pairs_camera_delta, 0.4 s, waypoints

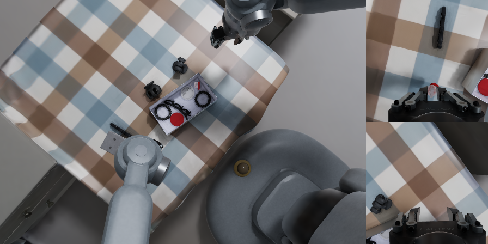R 121 -217 854, 0 6 100, 98 -20 2, 52. L -87 99 880, 0 8 100, 45 -89 8, 18. Camera 952, 0 -6 -100

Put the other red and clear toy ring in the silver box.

R: position x=+0 y=+0 z=+0 rotation rx=+0.0 ry=+0.0 rz=+0.1 grip=+1 | L: position x=+20 y=-108 z=-30 rotation rx=+1.1 ry=-1.5 rz=-19.7 grip=-18
